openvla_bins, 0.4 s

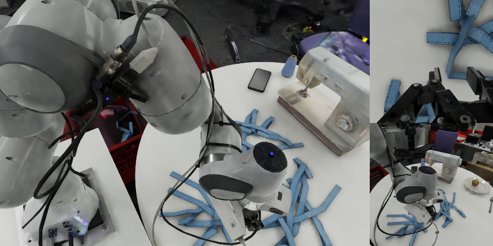R 167 282 762, 0 64 77, -41 -70 58, 42. Camera 843, 0 -64 -77

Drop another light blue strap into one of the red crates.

124 142 153 129 138 141 123
